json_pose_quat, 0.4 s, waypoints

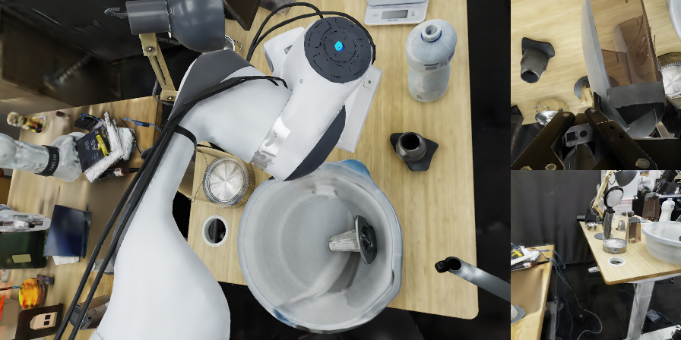R 606 -323 273, 37 33 -87, -67 74 0, 57. Camera 295 -407 869, 36 30 -88, -39 -82 -43
{"arm": {"position": [0.606, -0.323, 0.273], "rotation": [0.238, -0.346, 0.903, 0.090], "gripper": 0.057}}

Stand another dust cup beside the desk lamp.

{"arm": {"position": [0.646, -0.334, 0.201], "rotation": [0.237, -0.384, 0.886, 0.104], "gripper": 0.018}}
